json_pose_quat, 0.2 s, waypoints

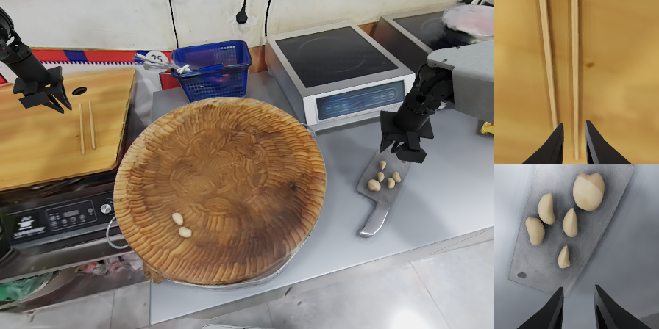R 591 -323 86, 0 0 -100, 20 98 0, 25. L 641 544 176, 0 0 -100, -50 87 0, 18. Camera 198 -15 555, 57 9 -81, 7 -100 -6
{"right": {"position": [0.591, -0.323, 0.086], "rotation": [0.003, 0.099, 0.995, -0.001], "gripper": 0.025}, "left": {"position": [0.641, 0.544, 0.176], "rotation": [0.002, 0.258, -0.966, -0.001], "gripper": 0.018}}

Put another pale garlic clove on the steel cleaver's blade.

{"right": {"position": [0.565, -0.274, 0.123], "rotation": [0.000, 0.099, 0.995, 0.001], "gripper": 0.026}, "left": {"position": [0.641, 0.544, 0.175], "rotation": [0.000, 0.259, -0.966, 0.000]}}
